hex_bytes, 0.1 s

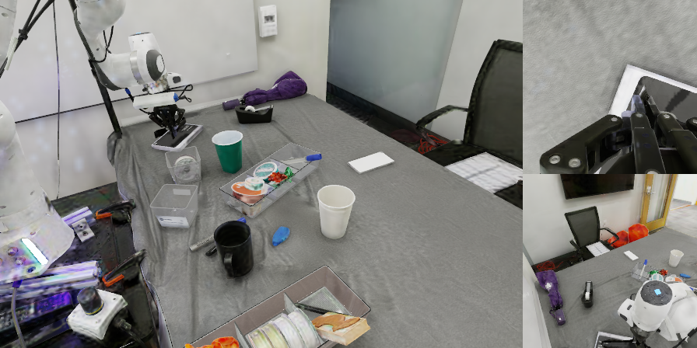R -357 546 1087, 9 100 1, -100 9 4, 7. Camera 617, -4 57 82, 100 6 0

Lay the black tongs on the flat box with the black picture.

8008008008067F97F3FF3
